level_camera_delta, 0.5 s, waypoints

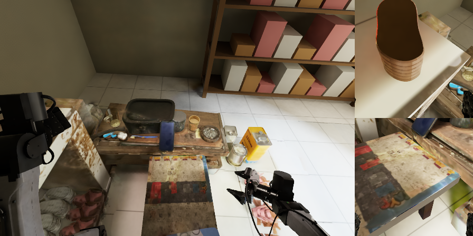R 274 720 305, -78 36 51, 55 1 83, 93. L -400 393 326, -60 50 62, 71 -3 71, 93. Camera 1132, 3 72 69, 100 -4 0

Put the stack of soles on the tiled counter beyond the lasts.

R500499500499500500501 L499495495500499504501
